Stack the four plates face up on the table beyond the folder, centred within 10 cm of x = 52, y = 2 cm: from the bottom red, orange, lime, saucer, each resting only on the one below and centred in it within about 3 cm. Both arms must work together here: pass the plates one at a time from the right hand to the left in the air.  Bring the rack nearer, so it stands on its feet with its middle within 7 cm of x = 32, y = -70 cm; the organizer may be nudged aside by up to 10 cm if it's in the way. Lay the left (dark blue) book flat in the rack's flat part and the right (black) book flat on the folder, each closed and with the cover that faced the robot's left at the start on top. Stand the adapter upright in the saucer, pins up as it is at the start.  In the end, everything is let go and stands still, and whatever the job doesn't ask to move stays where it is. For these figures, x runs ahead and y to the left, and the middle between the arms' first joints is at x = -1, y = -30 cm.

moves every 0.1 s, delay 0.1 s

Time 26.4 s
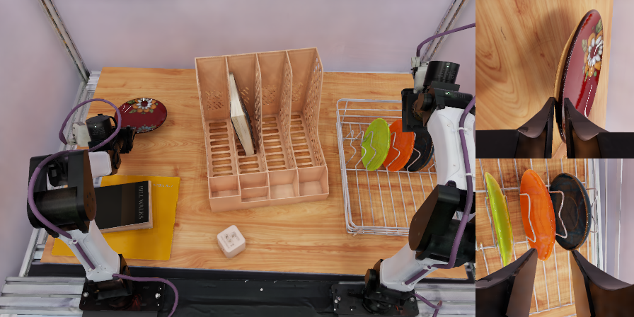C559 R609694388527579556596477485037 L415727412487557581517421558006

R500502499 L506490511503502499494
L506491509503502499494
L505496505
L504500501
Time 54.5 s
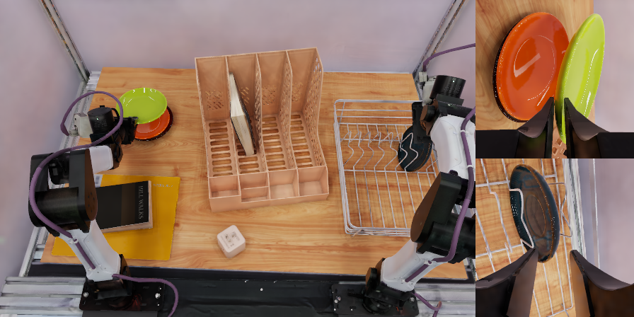C559 R622706386538578550593467482036 L417722418488553584517417554006

R513527513503498499500 L500538492496503500494
R508511513505498499500 L502526491497503500494
R503500512505497499500 L504515493499503500494
R500495509505498499500 L505511494492503502514
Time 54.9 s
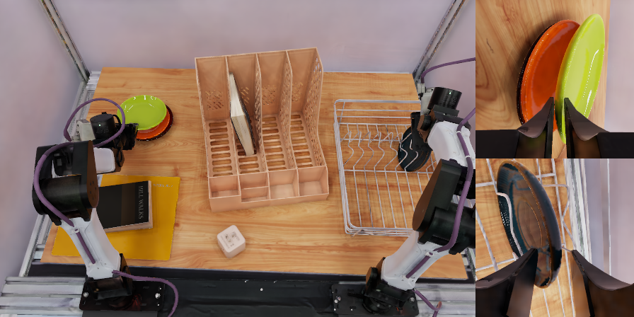C559 R626716387539578549592466481036 L415730418487554583518419555006

R498495507503498500500 L505511494484503504513
R497496505502498501464 L505513493479502505511
R497496503502498501464 L505512492477502506500
R496495503502498501477 L504514480480502505500
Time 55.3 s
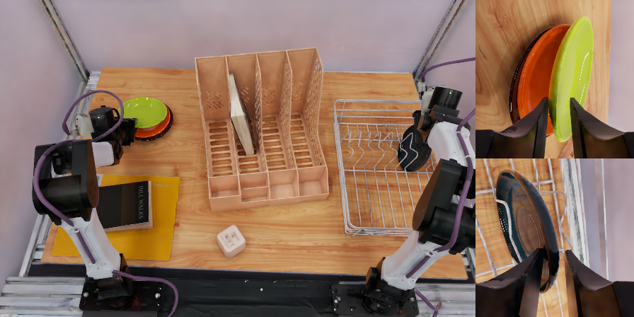C559 R627716389539577551592466481019 L414728420486558580520422560018

R498495502501499500487 L503516468483502503500
R498495501501499500487 L497507452487502501500
R498495501501499500487 L493493441491503501500
R499486501 L502477430494508500528
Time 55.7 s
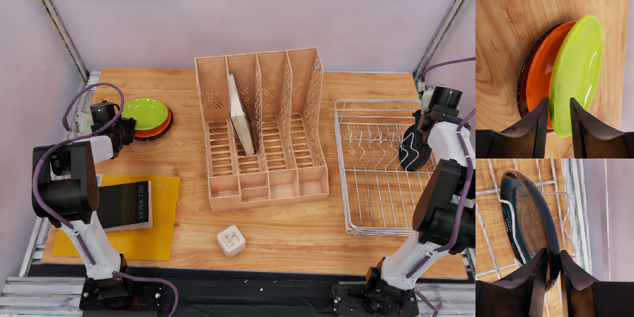C559 R626716389539577551592466481014 L415729418485565575523429566018

R500478501 L513467427496514499528
R503458501 L534465424495520498521
R506439501 L549470422493524497500
R509424498501500499489 L561481423491524496500
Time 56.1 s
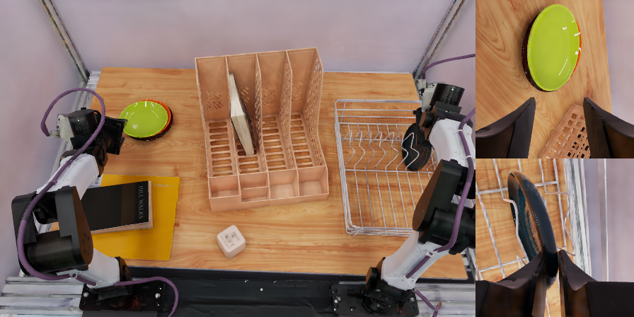C559 R626712389537578551593467482012 L414708400489558581530424558045

R510418495502500499489 L569490425489523495500
R508422477500500499489 L578498428487523494500
R505429460 L579500430486521494500
R482443446496499508490 L575500433486519494500
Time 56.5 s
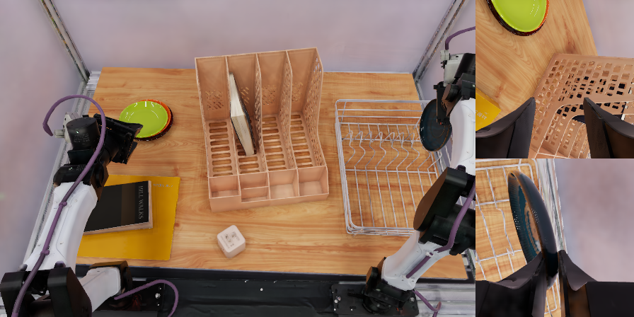C559 R630690390539575554592466481012 L433692383507552585541421545045

R460447439498498514490 L570497436486516495500
R430460448500497522490 L564490440488513496500
R410474458502497529490 L561484444490511498500
R398489467501498534490 L558482447491510499500
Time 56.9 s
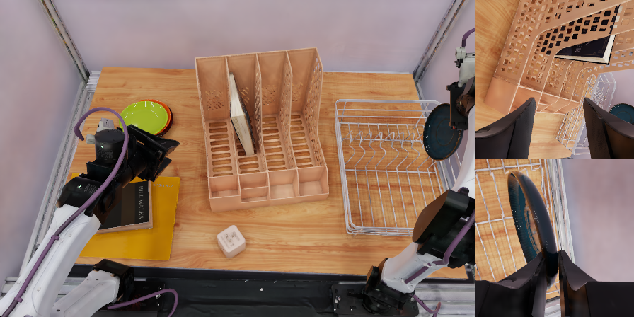C559 R623678376530581551595476482012 L458683365530553579546419536045

R391498474500498538490 L554484449492508500500
R390504474499499540490 L544489458492505501500
R392503472499500541490 L536494465493502503500
R393500472499501541490 L521502478494499505500
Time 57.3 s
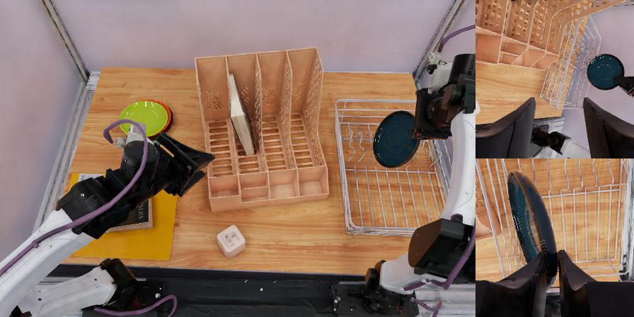C559 R594678370502586551599506487011 L479669348548549573546415526045

R393496474500501541490 L512509487494497506500
R394494476500502541490 L501516494494496507500
R395493481501502542490 L496518497495497507500
R396490484502502542490 L494516496496498506500
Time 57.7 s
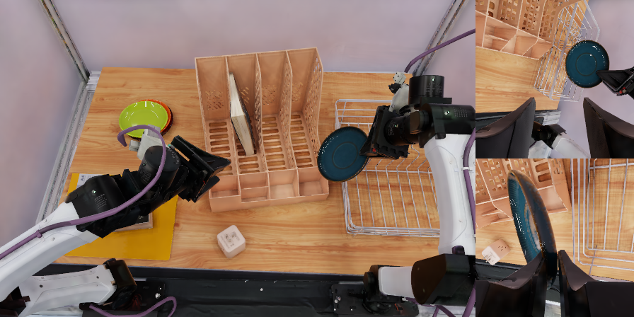C559 R564682361473583548592537488011 L486668345548550572546416528045

R397488487502502542490 L495516496496499506500
R406484491503503540490 L495516496496499507500
R415480494503503538490 L495516495496499507500
R437476500504504531490 L496515496496500506500
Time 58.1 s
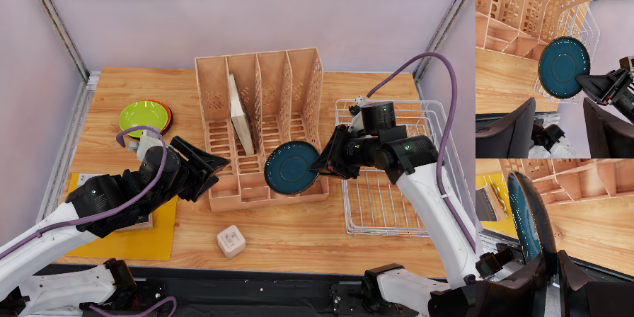C559 R536687354448572546576563487011 L485668345547551572546416529045

R453473504504504525490 L497511497497500505500
R471472506505503519490 L499508499498500503500
R482474505505502514490 L500504500
R488478502504501510490
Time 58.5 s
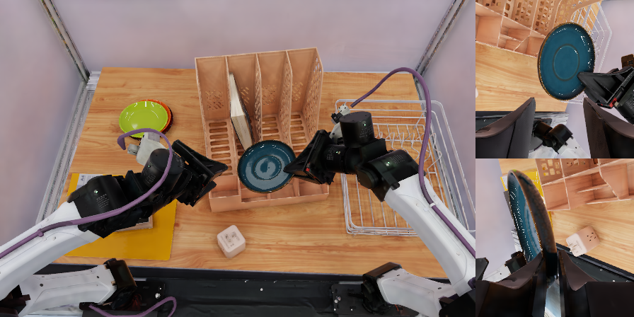C559 R524686354438562548564576485011 L484671344544556571550420532045

R490480500504500508490
R491481499504499507490
R492482498504498506490
R493484498504498505490
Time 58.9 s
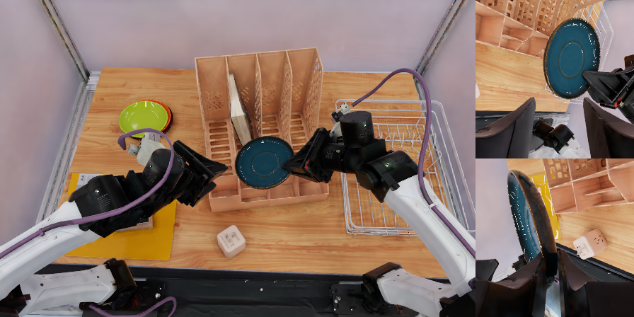C559 R523684355437559550561578484011 L484672344544556570551420532045

R495488498503498504490
R496492499501499502490
R498496500
hold
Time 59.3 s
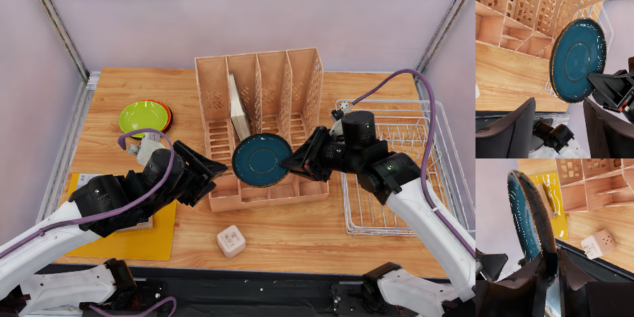C559 R522681354434555551558581487011 L484672344544556570551420532045

hold
hold
hold
hold
hold
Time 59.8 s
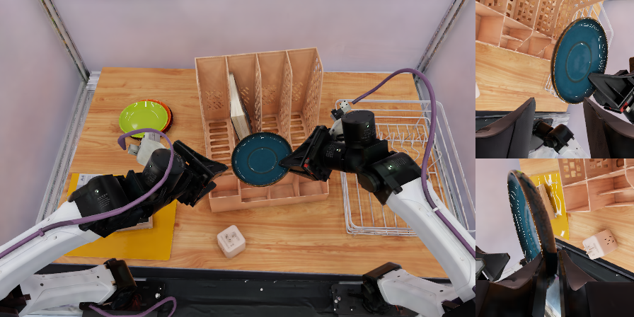C559 R521681355434555551557581488011 L484672344544556570551420532045

R501503500
R501504500
R501503499
R501502499
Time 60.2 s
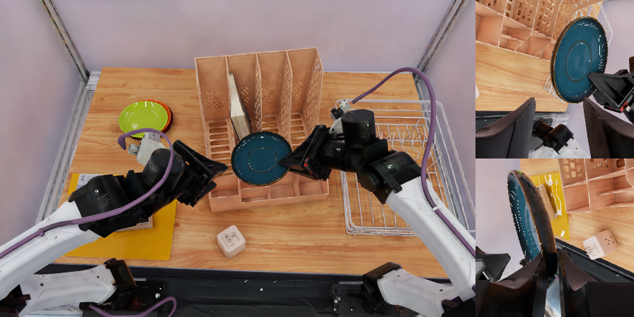C559 R521680355434555551557581488011 L484671344544556571551420532045

hold
hold
hold
hold
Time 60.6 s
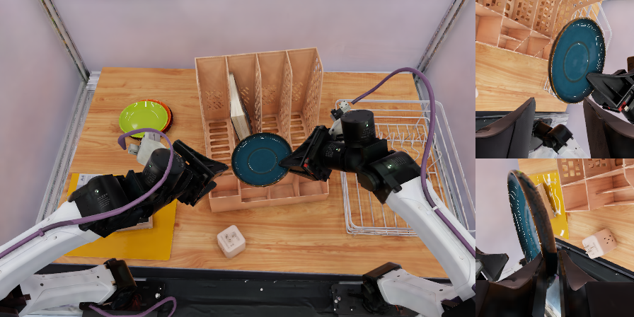C559 R521681354434556550558581487011 L484671344544555571550420532045

hold
L500504500500500497500
L500507500500500494500
L501517501501500486500
L502528501500501481500
L513532507499501482500
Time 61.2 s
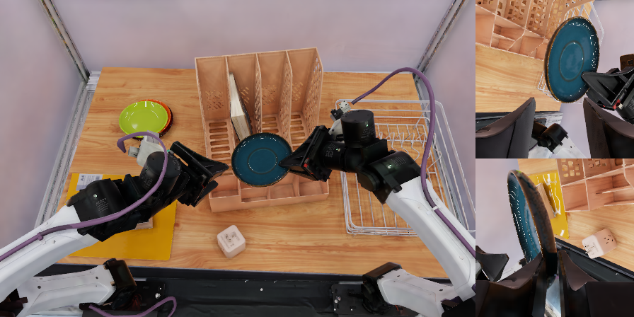C559 R521681354434556550558581487011 L484673344547551572544416531045

L526524513500501485500
L537515517501502489500
L539518519500502494500
L531517514499502496500
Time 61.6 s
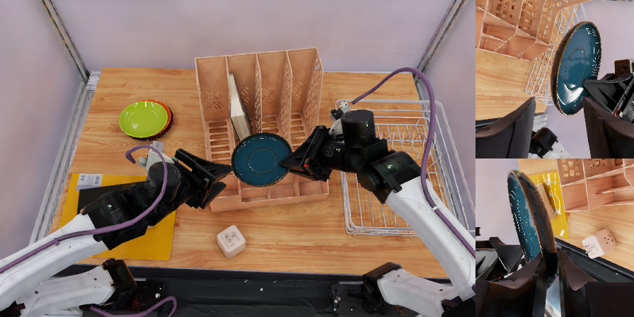C559 R521681354434556550558581487011 L489680348552545573533411531045

L524514509500502497500
L514506502501502496500
L507506499500502498500
L502509497499502500460
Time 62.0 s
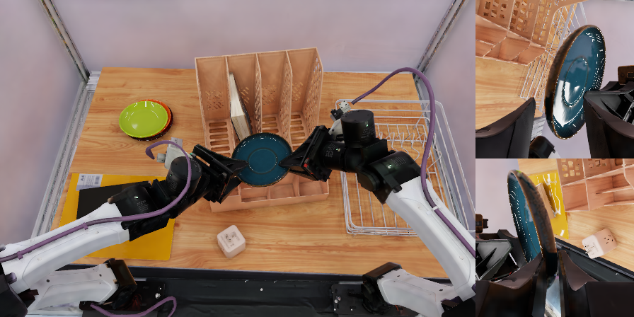C559 R521681354434556550558581487011 L497682352554543573531410530045

L500512496498502501460
L499512496498502501465
R500503499 L500504496499502498492
R500503499 L500504496499502499492
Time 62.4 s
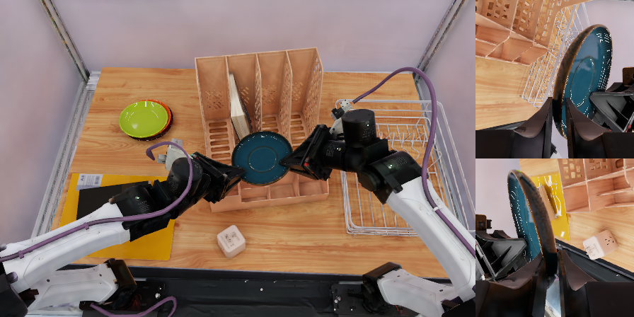C559 R522680355434555551558581487011 L496684352553544572532411531008

R499503499 L499503497499501499492
R499502499 L499503497
R499502499 L499503497
R499502499 L499503497
R499502499 L499503497
R499502499 L499503497
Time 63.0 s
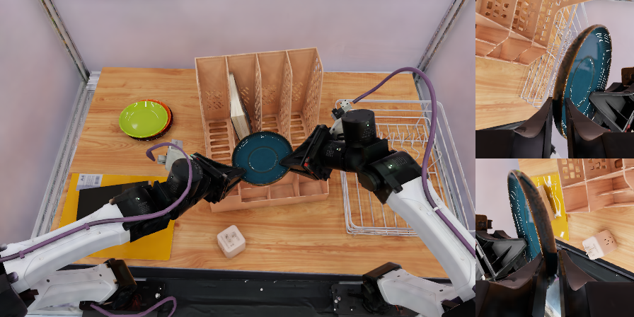C559 R522680355434555551558581487011 L496684352553544572531410531008

R499502499 L499503497
R500502499 L500502498
L500502498
L500502499
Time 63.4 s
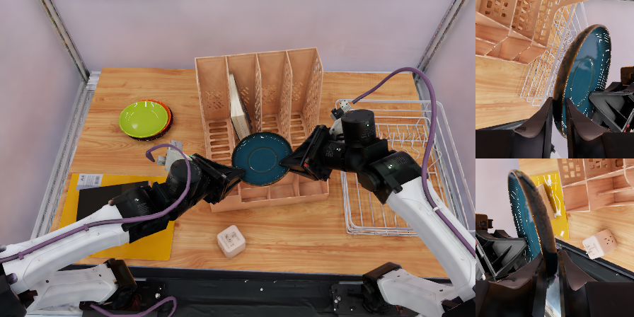C559 R521680355434555551558581487011 L496684351554543572530410532008

L500502499
L500502499
L500502498
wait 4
R500500501501500500526
R500500501501500500526
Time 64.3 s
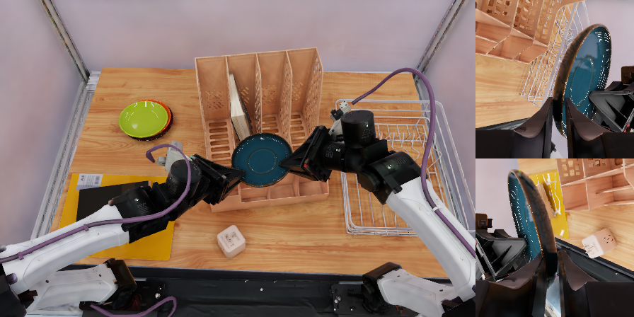C559 R521681354434556550558581487012 L496684351554544572531410532008

R500499501501500500524
R502502501 L499495504
R502503501 L499494505503498499492
R502502501 L499494505503498499492
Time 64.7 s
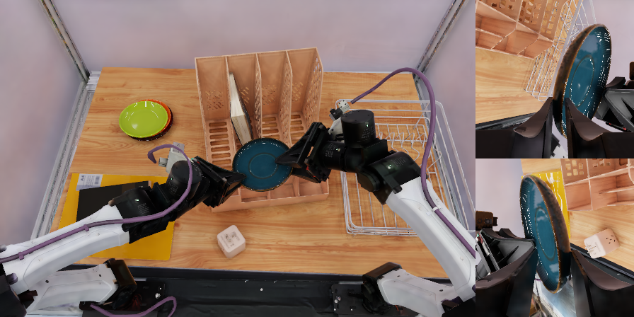C559 R521680354433554550557581488036 L497686350555546569533412533008

R502502500 L500494504503498499492
R502502501 L500494504502498499492
R502502501 L500494504502498499492
R509497499 L492495508502496499492
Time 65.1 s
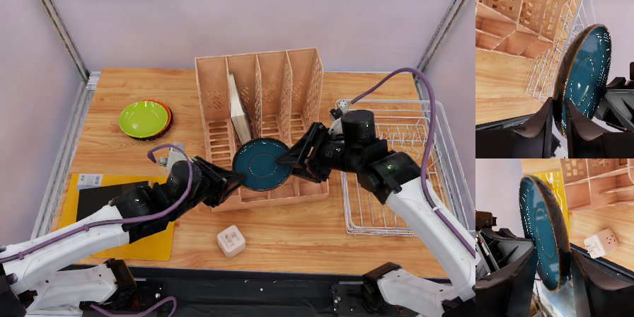C559 R521680354433554550557581488036 L496686350555546570534411532008

R517491497 L485496510501495500492
R520488501506500493533 L463499518500491502492
R520485505512500487533 L443503525498487504492
R501494515523498478523 L424511530496484507492
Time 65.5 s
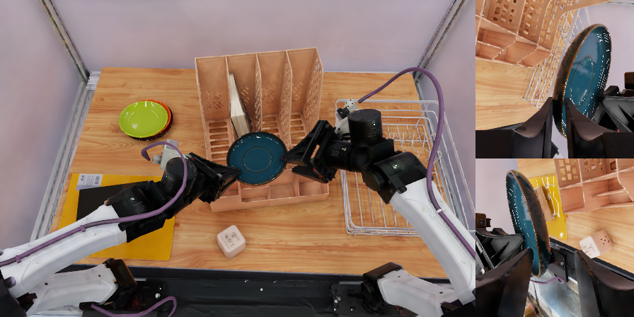C559 R525679355435555552559580489057 L491684354550545574531411532008

R487508525531499469500 L418518529494485509492
R475520533536500463500 L418524526492487510492
R472524544540503460500 L420527524490489510492
R476526553540508460500 L424526524490490509492
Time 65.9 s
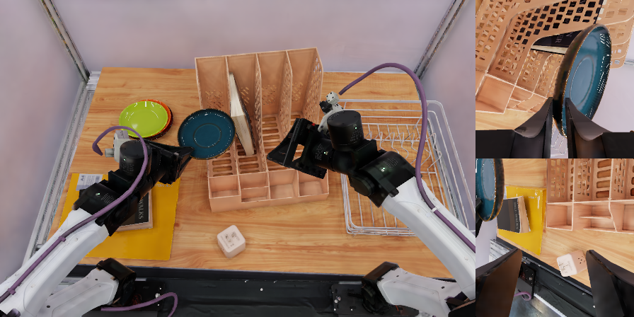C559 R518681358445555562577562513069 L462685368527547584527413541008

R479522556541511462500 L427524524491491508492
R479516556541514464500 L435527533491491507492
R478513555540515466500 L441528542492491506492
R479509551538516469500 L455529557494490505492
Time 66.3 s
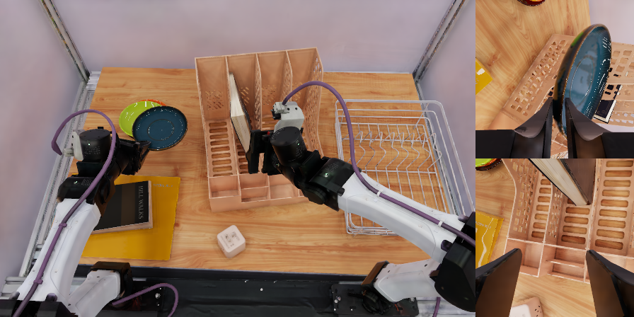C559 R508692370466548581594522527069 L435695378504558581526421556008

R480506547536515472500 L463525570498489504492
R487497537529514479500 L471523577503489504492
R492489528524511486500 L471522580505489504492
R498481517517509493500 L474519574507491503492
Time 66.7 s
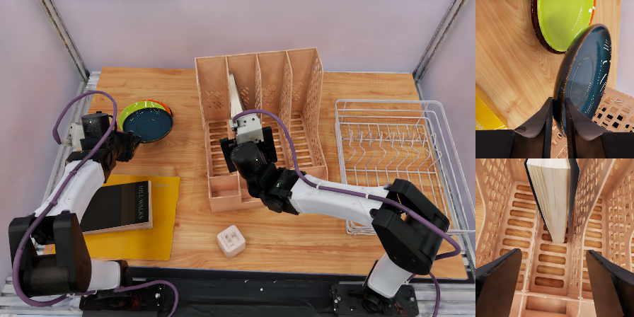C559 R501701382484531594597485521069 L424712394493568573524430568008

R499477511512506498500 L477516568508493501492
R499481506507504501500 L482505553509495500492
R498488503504503501500 L487498541509497499492
R497491502503502501500 L492490527508498499492
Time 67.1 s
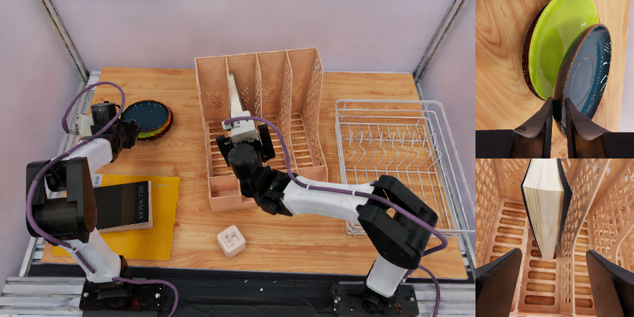C559 R501698385490521597597479515069 L419723411487568572522431569008

R497492502502502501500 L494486519507498498492
R497494502 L496486513506499498492
R497497501 L496488511504499498492
R499502500 L497489510504499498492
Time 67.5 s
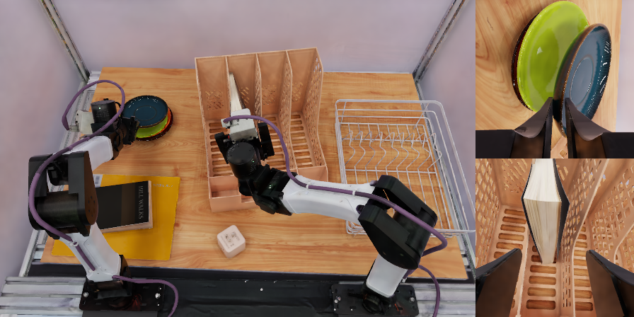C559 R500695385491519598597480513069 L418723414486565574522429567008

R500504499 L497490509503499498492
R500503499 L498492507503499498492
R500502500 L499496505
R500502500 L501500502
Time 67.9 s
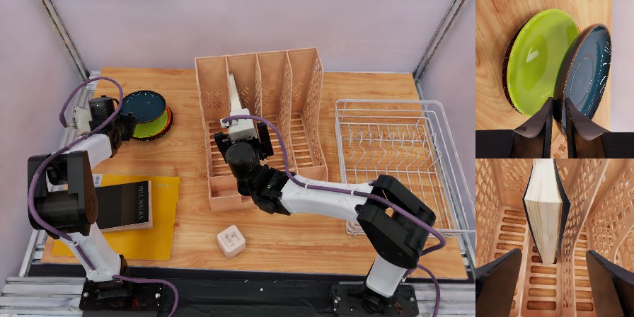C559 R500695385491519598597480512069 L416720416485563576521427565008

L502501500
L502500500
hold
hold
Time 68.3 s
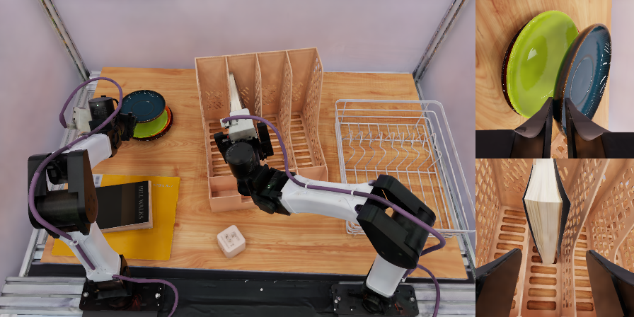C559 R500695385491519598597480512069 L416720416485563576520427565008

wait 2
R499506508500500501500 L500505499
R498510516499500502500 L499511499
R496511528 L498522497501499501492
R495508538500499504500 L497533495500498501492
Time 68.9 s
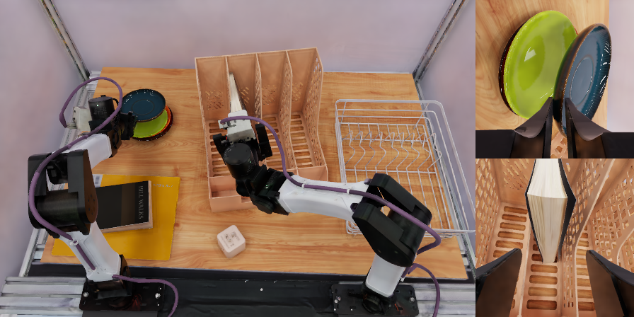C559 R499699386492520598597478513069 L416720417485562577520426564008

R497501540502500505500 L497538491499497501492
R497497535502499505500 L498537489498497501492
R496494522503498504500 L498524492499497501492
R496491512503498504500 L497513494
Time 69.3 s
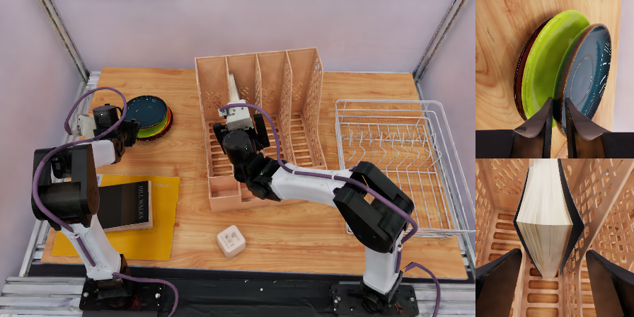C559 R499703396493522597597479512069 L416728417485562577520426564008

R498491507503498503500 L498506496496498503514
R499491506502499503500 L499506496491498504511
R500492505502499503460 L499509495487499505510
R500491504502499502460 L499510493485499506500
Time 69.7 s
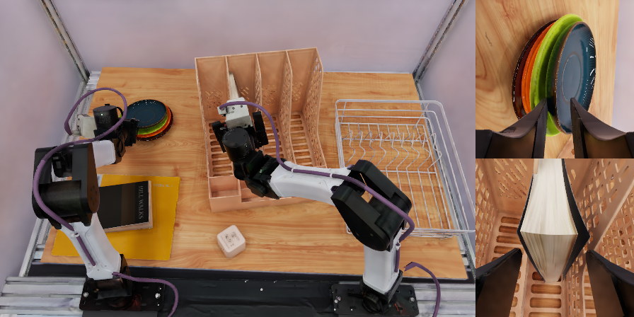C559 R498702398491521597597481513064 L416727418484561577519425563019

R501493503502499502460 L498514482486499505500
R497494501502498502463 L498518470486500504500
R498494501502499502463 L494512453487501504500
R498494501502499502463 L488500441489501504500
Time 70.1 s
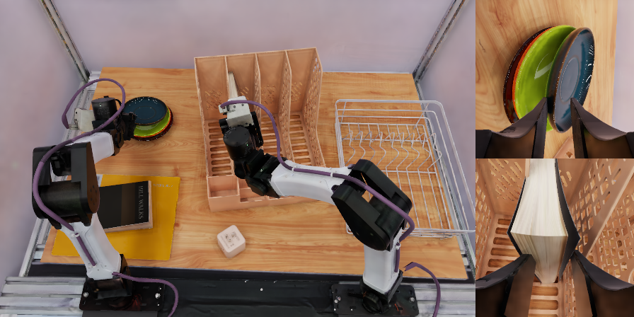C559 R499702398492521598597480512038 L415725419482564575519428566019

R498494501502499502490 L489489433491501503500
R498494501502499502490 L490484433492501503500
R498494501 L498497442489502502500
R498494501 L504513449486503501500
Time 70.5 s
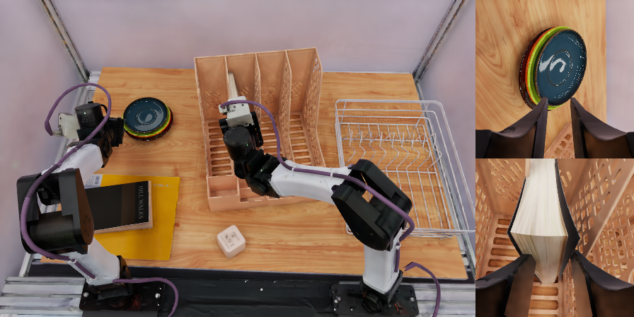C559 R499702398492521598597480512038 L410715408479561577520426564019

R499495501 L505528461484503500500
R499495501 L504536467484502500500
R499495500 L504536471485502500500
R499495500 L503532474486502500500
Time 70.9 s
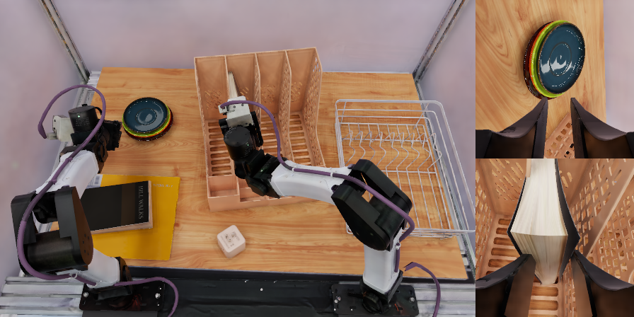C559 R498702398492520598597480512038 L410710402480561577521426564019

R499495500 L503530475487502501500
R499495500 L503529476487501501500
R499496500 L502526478489501501500
R499496500 L501517484492500500500
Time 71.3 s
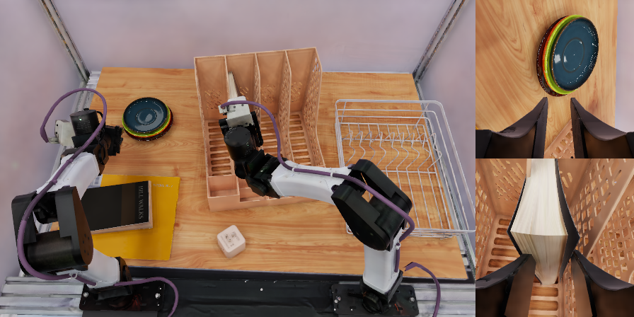C559 R498702398491520598597480513038 L411715399481566573522430569019

R500496500 L500507492496500501500
R500496500 L499500498
R500497500 L499498500
R501497500 L498498501
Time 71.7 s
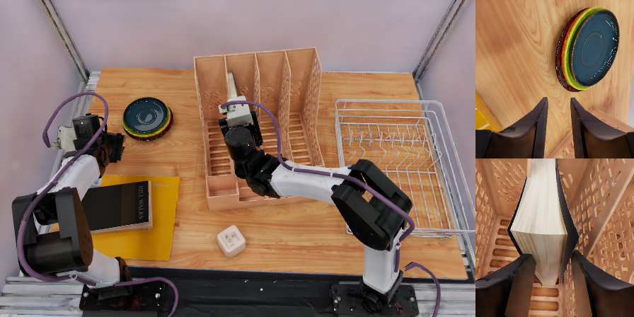C559 R498701399491520598597481513038 L412718395481570569522435572019

R501498500 L499498502
R500498500 L499499502
R500498500 L499499502
L500499502
